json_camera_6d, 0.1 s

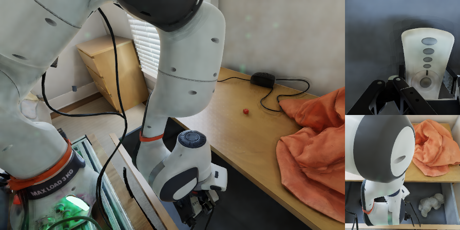R 101 321 620, 15 78 61, -47 -49 74, 56. Camera 432, -16 -77 -61
{"arm": {"position": [0.101, 0.321, 0.620], "rotation": [-0.873, 0.395, -0.287, -0.465, -0.493, 0.735], "gripper": 0.056}}

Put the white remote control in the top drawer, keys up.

{"arm": {"position": [0.102, 0.321, 0.621], "rotation": [-0.872, 0.398, -0.284, -0.465, -0.495, 0.734], "gripper": 0.015}}
